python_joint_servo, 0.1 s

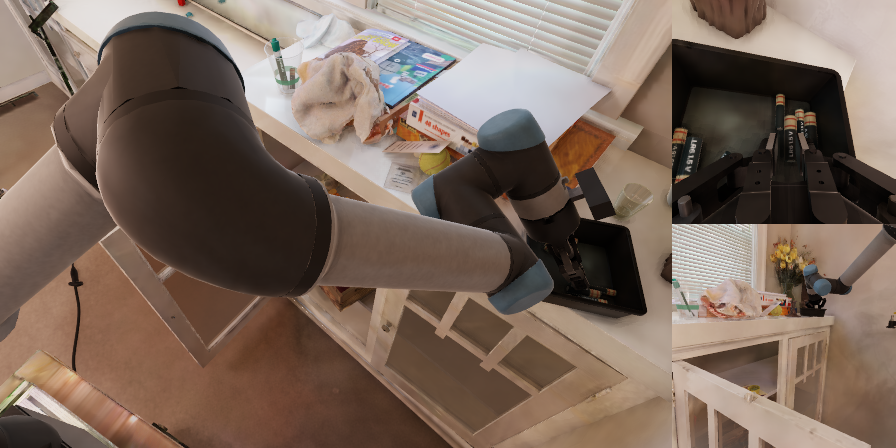R joints -223 -33 68 -154 -121 19, 636 -593 425, -5 -66 -75, -94 -22 26, 18. Camera 166 -397 993, 53 28 -80, 47 -88 0
arm.servo_j([-3.900, -0.578, 1.183, -2.695, -2.112, 0.339])
arm.gripper.move(0.018)

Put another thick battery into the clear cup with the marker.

arm.servo_j([-3.908, -0.575, 1.180, -2.695, -2.112, 0.336])
